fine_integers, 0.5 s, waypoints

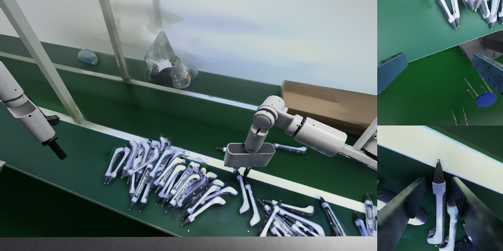R 427 -218 31, 0 0 -100, 2 -100 0, 35. L 411 430 237, -6 -3 -100, -63 -78 6, 94. Base. Camera 59 -1 709, 69 -1 -72, 0 -100 1
42677,-21840,3133,-31393,-320,-16,3529,41075,42967,23694,29186,-10338,-662,9400,0,0,0

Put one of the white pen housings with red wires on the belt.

42617,-21836,2025,-31397,-322,-19,0,41058,42958,23702,29196,-10326,-665,9400,-17,-11,-6
